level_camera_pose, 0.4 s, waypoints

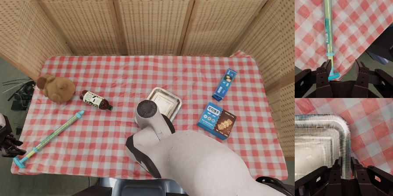R 7 841 153, 2 100 -2, -52 -1 -86, 17. L -553 733 48, 19 96 -20, 66 -28 -70, 48. Camera 884, 0 93 36, 100 0 0
R502710288502600498448499414017 L362683262519596480566472430048

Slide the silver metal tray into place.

R505709270500600500484500401000
